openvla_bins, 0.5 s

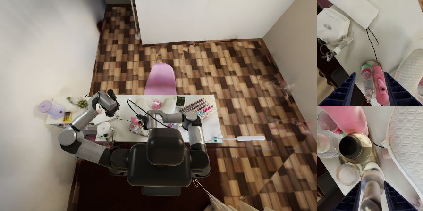R -96 169 1127, -24 24 94, 51 -80 33, 42. L -346 56 1015, -13 28 95, 51 -80 31, 55. Camera 1234, -1 -38 -92

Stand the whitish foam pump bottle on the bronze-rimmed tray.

121 129 129 129 130 127 78 128 128 128 128 128 128 138
